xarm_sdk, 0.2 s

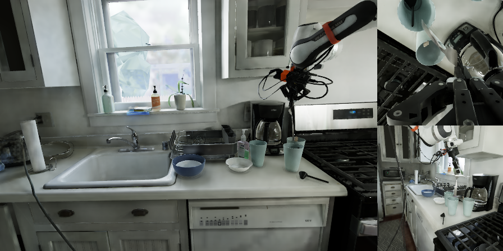R 602 -221 330, 28 -25 -93, 95 21 23, 4. Camera 45 663 452, 85 -47 -22, -49 -87 -4
arm.set_servo_cartesian([601.6, -221.1, 330.3, 166.3, 17.2, 98.1])
arm.set_gripper_position(35)

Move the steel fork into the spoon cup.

arm.set_servo_cartesian([602.0, -218.0, 329.5, 164.8, 16.5, 98.3])
arm.set_gripper_position(3)
